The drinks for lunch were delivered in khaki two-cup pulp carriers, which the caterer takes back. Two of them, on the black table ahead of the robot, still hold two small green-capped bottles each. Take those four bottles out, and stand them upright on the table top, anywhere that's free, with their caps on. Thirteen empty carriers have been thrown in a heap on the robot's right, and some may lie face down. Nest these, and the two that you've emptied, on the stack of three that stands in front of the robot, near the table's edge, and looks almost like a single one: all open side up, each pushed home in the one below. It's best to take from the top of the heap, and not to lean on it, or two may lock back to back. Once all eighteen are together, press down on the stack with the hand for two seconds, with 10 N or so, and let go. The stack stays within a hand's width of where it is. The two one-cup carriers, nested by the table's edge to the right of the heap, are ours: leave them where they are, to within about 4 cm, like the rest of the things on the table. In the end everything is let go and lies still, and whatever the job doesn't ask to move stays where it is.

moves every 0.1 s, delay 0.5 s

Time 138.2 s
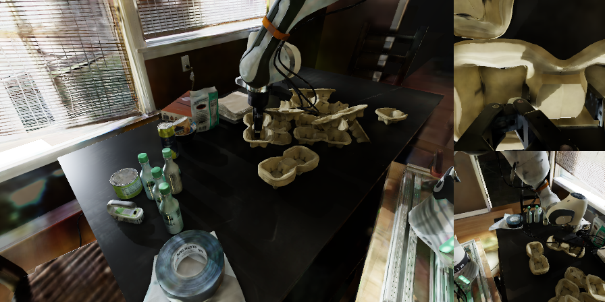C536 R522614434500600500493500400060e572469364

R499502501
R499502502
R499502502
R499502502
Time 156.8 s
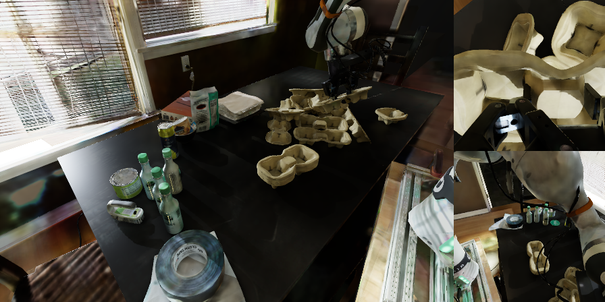C536 R611594464526594481405522479057e587469375

R505492490498501495490
R505492490498501495490
R504493492499501496490
R502494494
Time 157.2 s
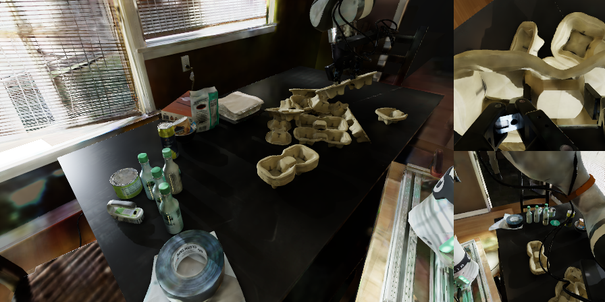C536 R611583463525595481405521479057e589464370

R501496496
R500497497
R500498498
hold
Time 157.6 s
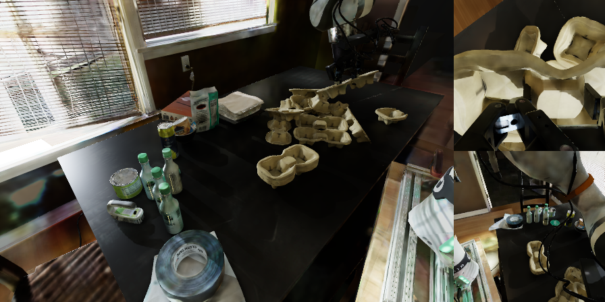C536 R612582462529594479405524478057e589464369

hold
hold
hold
hold
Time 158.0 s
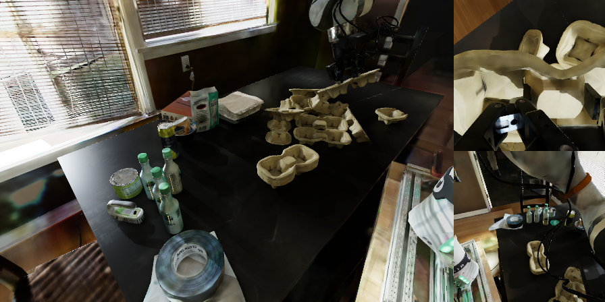C536 R612581461530593479406525479057e589463368

R492503495501499502490
R485505488501497503490
R475508480503496505490
R467511474505495507490
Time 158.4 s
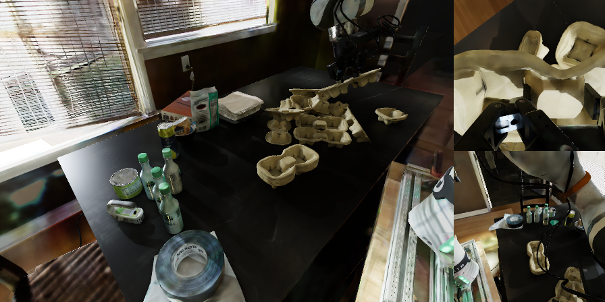C536 R612581461529593479405525479057e589463368

R463512471506494508490
R462511468506494509490
R463510467507494509490
R464509467507494509490
R473506475506496507490
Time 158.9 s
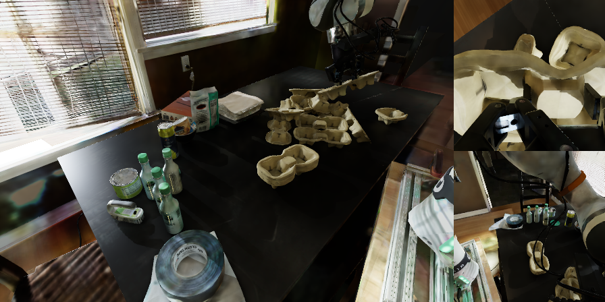C536 R607583456527594480405522476057e590461365

R473506476506496507490
R471507476507496507490
R468509474507495508490
R474507478506496507490
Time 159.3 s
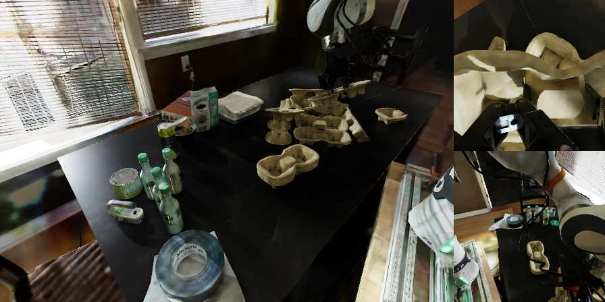C536 R597587448522596485406517472057e592457359

R473506477506496507490
R472506477507496507490
R468507475507496507490
R474506480506497506490
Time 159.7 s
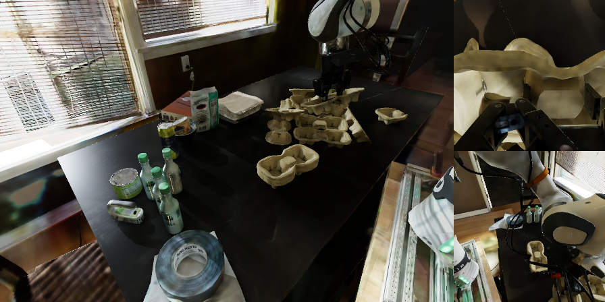C536 R587590438516598491406512467057e595453352

R473506479506497506490
R472506479507496507490
R469507476507496507490
R475505481506497506490
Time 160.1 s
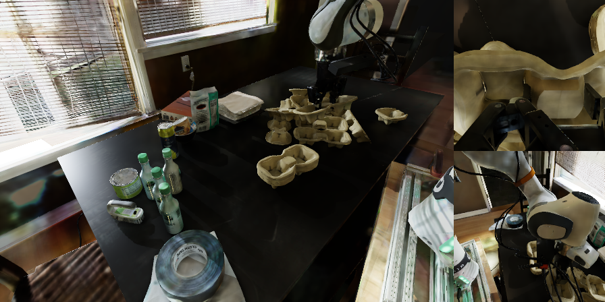C536 R578593430511599496408508463057e598451348

R474506479506497506490
R472506479507497507490
R468508476507496507490
R475506481506497506490
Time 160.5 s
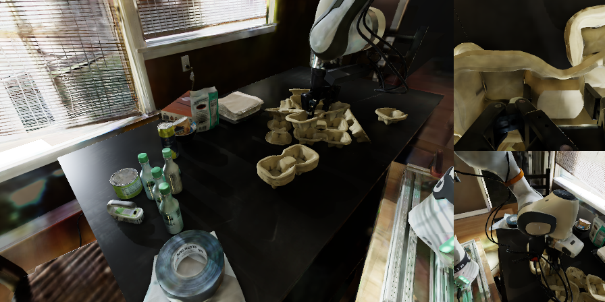C536 R570595422505600501409505458057e599449344

R473506481506497506490
R472507481506497507490
R468508477507497507490
R475507482505499506490
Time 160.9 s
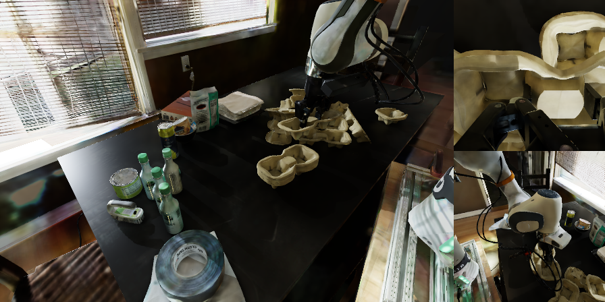C536 R562598415501600505411503455057e599449342

R475513483505499505490
R475518485506498506490
R481529491505500504490
R489540496503500502490
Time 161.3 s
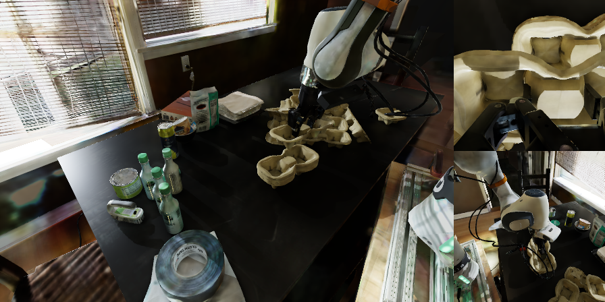C536 R552600406494599511414501449057e597449341

R499542505
R504541512
R504536515
R501531516
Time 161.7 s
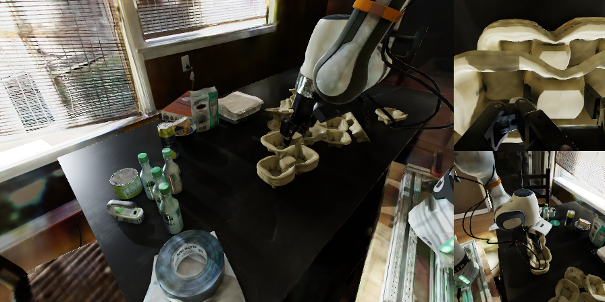C536 R544603398488598515416498446057e593450341

R498527515
R498524514
R498521513
R499517512
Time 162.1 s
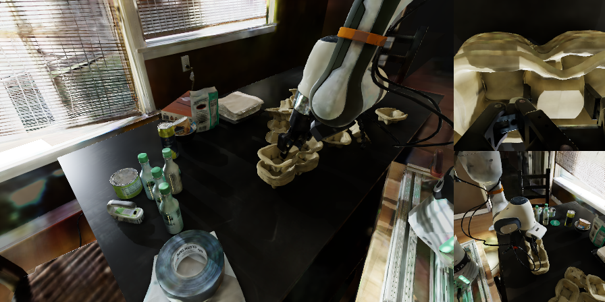C536 R544613395488598515416498446057e585454347

R499516512
R499516512
R500517511
R500517511
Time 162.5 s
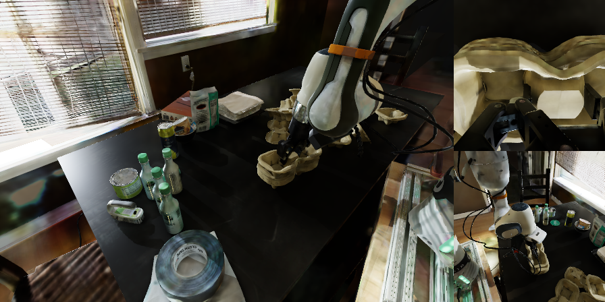C536 R544618396488598515416498446057e581457353

R500515511
R499513511
R499511511501500500518
R499509511501500500518
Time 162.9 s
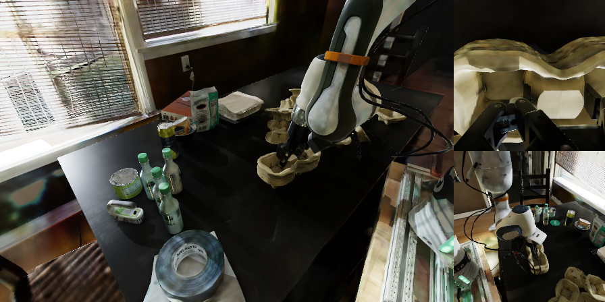C536 R544620396488598516416498446057e579460355

R499508511502500500518
R499507510502500500510
R500507509
R501506507
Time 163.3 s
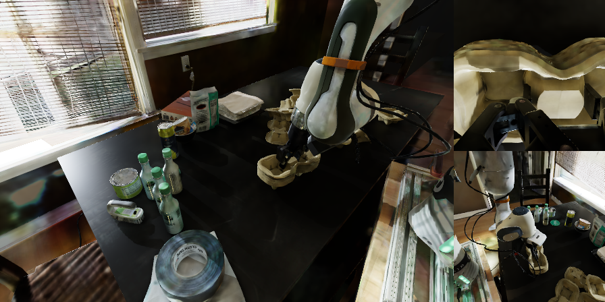C536 R544622396488598515415498447057e578461357

R501504505
R501501503
hold
R500497499
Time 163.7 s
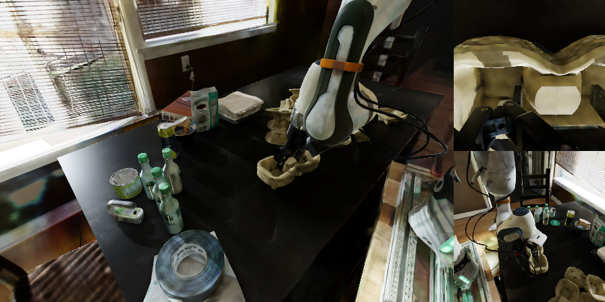C536 R544623398488598516416499446074e577462358

R500497498
R500497498
R500497499
R500497499
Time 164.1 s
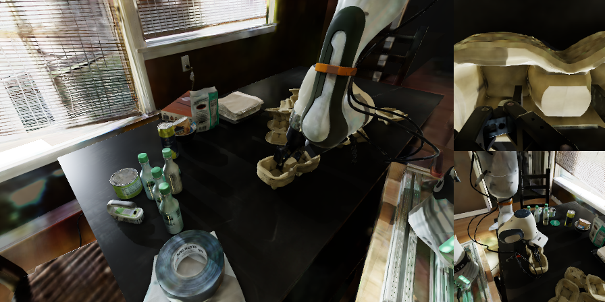C536 R544625399489598517415499447074e575464359

R500497499
R500497499
R501497499
R501498499
R501498498
R502499498
R502500497
R502500498
R501500498
hold
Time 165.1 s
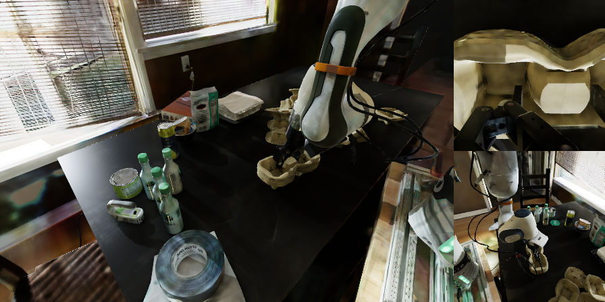C536 R543625399488598517416499447074e575464359

hold
hold
R501490498
R502480496
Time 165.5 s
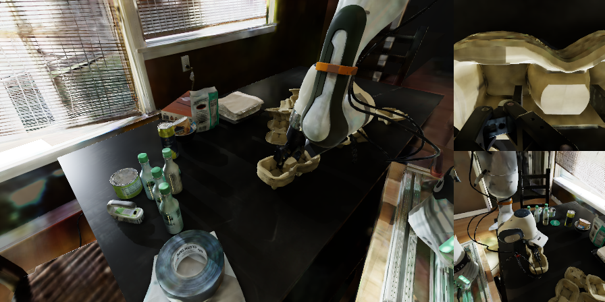C536 R544624399488598517415499447074e576463359

R506468496500497499500
R509459495501493498500
R511463498502486496500
R512469500503481494500
R513479502504477493500
R513486505504476492500
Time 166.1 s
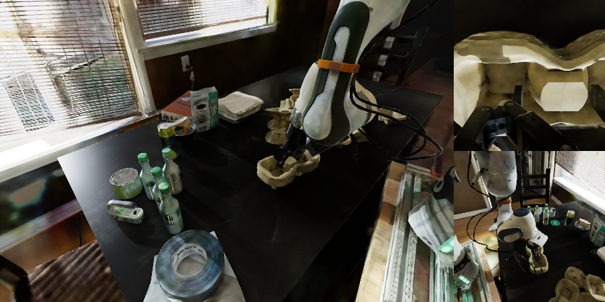C536 R544622399488598517416499447074e577462357

R515492508504475492500
R516495512504474492500
R517496515504473491500
R518497517505473491500
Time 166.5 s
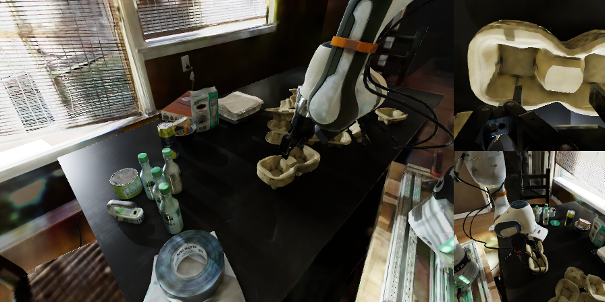C536 R547611399489598519426505433074e584454347

R517497518505473491500
R516498518504473491500
R516498520504473490500
R517499521504473490500
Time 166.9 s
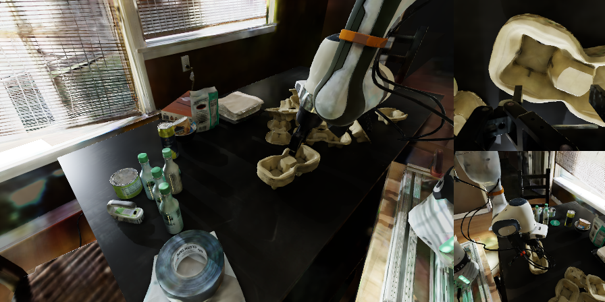C536 R552609402492597521445513418074e585453344

R517499522504473489500
R517500522505473489500
R518500524505473489500
R518501525505473488500
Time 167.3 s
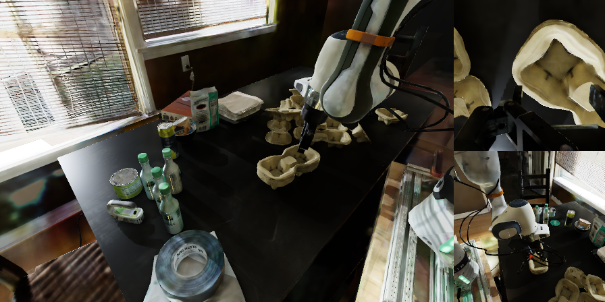C536 R557608406494597523469520407074e586452343

R518501527505473488500
R517500529505473488500
R517500531506473488500
R517500532506473488500
